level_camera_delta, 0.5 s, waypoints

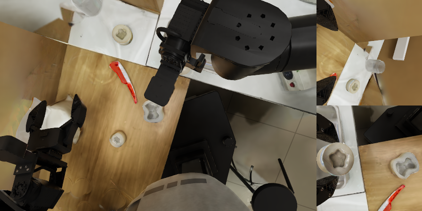R -2 570 63, -3 100 -8, -90 1 43, 65. L -333 502 -34, -16 60 78, 98 1 19, 92. Camera 700, -12 99 -11, 99 12 0

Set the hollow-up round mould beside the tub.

R424512464459518525459
